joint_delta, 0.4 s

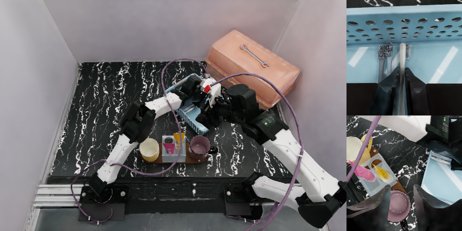R joints 36 59 66 -38 -17 -8, 223 -86 284, 49 72 -49, 82 -57 -2, 33. L joints -42 146 117 -9 11 9, 462 -147 27, 44 -67 -59, -83 -56 3, 7. Camera -170 15 943, 51 0 -86, 0 -100 0

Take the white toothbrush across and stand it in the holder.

R500500500500500500501 L521531641348674653493
